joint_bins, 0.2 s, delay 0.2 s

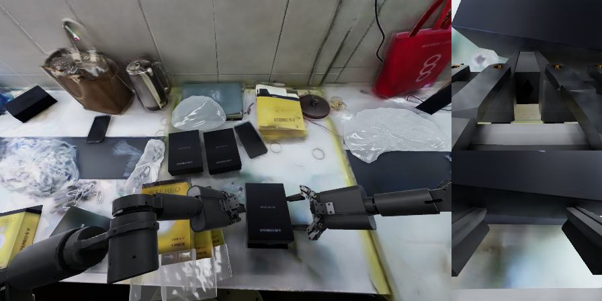R joints -63 37 54 -90 95 72 -78, 389 -280 66, 4 63 -77, 100 2 6, 69. L joints -116 -111 158 -79 -16 74 0, 393 -124 80, 16 -51 -84, -96 -28 -1, 0. Camera 288 -99 635, 49 4 -87, 4 -100 -3

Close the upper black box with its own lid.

116 121 130 118 129 112 121 231 135 128 129 125 134 129 128 0
